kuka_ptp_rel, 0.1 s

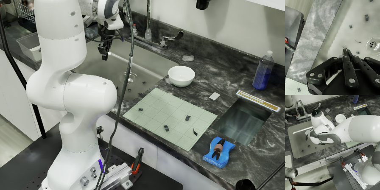R joints 24 1 5 -137 9 135 91, 415 249 106, -9 8 -99, 94 35 -6, 6. Camera -439 -544 830, 64 44 -63, 57 -82 1

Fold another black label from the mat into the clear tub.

PTP_REL {A1 0.72, A2 2.73, A3 1.19, A4 4.21, A5 0.36, A6 -1.43, A7 -2.24}
GRIP(0.0)
